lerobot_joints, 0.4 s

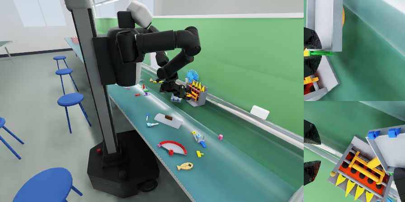R joints 77 -160 -35 -132 -58 71 -58, 452 -123 139, 83 23 -51, 31 57 76, 31. L joints 82 145 46 -110 -62 -5 -37, 448 66 66, 43 -25 -87, 51 86 1, 11. Camera -78 -940 647, 23 83 -51, 96 -27 0
{"right_j1.pos": 76.7, "right_j2.pos": -160.0, "right_j3.pos": -34.8, "right_j4.pos": -132.1, "right_j5.pos": -58.0, "right_j6.pos": 70.8, "right_j7.pos": -57.7, "right_grip.pos": 34, "left_j1.pos": 81.9, "left_j2.pos": 145.3, "left_j3.pos": 45.7, "left_j4.pos": -110.3, "left_j5.pos": -62.0, "left_j6.pos": -5.1, "left_j7.pos": -37.1, "left_grip.pos": 12}

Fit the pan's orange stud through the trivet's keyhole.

{"right_j1.pos": 76.7, "right_j2.pos": -160.0, "right_j3.pos": -34.8, "right_j4.pos": -132.1, "right_j5.pos": -58.0, "right_j6.pos": 70.8, "right_j7.pos": -57.7, "right_grip.pos": 34, "left_j1.pos": 85.4, "left_j2.pos": 143.9, "left_j3.pos": 48.0, "left_j4.pos": -114.6, "left_j5.pos": -57.1, "left_j6.pos": 2.9, "left_j7.pos": -47.8, "left_grip.pos": 0}
